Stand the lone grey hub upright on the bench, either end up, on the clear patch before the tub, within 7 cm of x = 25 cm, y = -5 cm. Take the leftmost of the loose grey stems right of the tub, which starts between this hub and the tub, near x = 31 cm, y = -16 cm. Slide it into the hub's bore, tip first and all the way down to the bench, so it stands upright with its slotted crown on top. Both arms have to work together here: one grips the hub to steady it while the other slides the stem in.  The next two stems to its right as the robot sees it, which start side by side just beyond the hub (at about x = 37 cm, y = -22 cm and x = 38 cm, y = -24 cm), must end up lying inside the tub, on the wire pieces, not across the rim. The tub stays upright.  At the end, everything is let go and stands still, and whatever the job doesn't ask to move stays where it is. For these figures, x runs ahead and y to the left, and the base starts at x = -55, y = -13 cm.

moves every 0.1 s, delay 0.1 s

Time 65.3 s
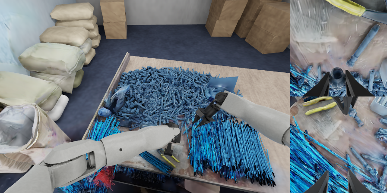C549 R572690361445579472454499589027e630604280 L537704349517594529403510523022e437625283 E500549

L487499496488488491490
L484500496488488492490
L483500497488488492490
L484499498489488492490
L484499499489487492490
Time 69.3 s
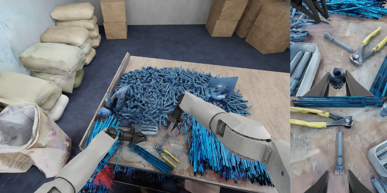C549 R536705360462574445417500556027e577612298 L502706348591540508508502400022e422641249 E500549

R500508496 L500507501
R499508495 L500507501499499499490
R499507496 L500507501
R500505497 L501503500
R502503499
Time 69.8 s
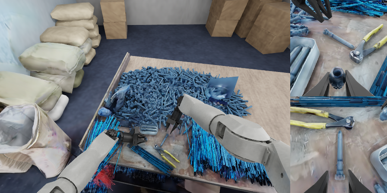C549 R535708358462574445417499556027e577613297 L501710348591540509509501400022e424641249 E500549

R502502501e498499502
R501502501e497499502
R502501502
R502501501
hold
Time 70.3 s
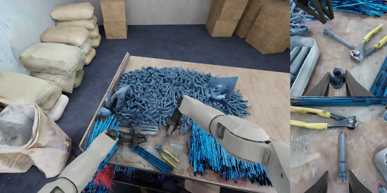C549 R535709357463574444417500556027e577614297 L501710348591540509509501400022e424641249 E500549

hold
hold
hold
hold
R500502500
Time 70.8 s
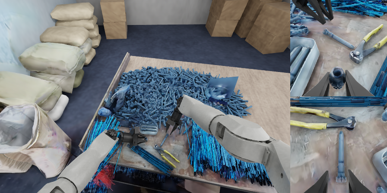C549 R535709357463574444417500556027e576614297 L502710348591539509509501400022e424641250 E500549

hold
R494508495499499500507 L499507500
R489514492499499500507 L498511500499499500490
R489512492 L499510500
R485512489e495507496 L500507501
R489512490 L501506501
R494511492 L501506501
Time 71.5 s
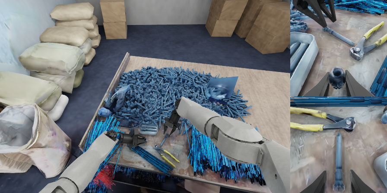C549 R532713355463574444417501555033e573615296 L501712347592539509510500400022e425642250 E500549

R496509494 L501505501
R496507495 L500504501
R496507495 L500504501
R495508495 L501504501
R494509493 L501505501
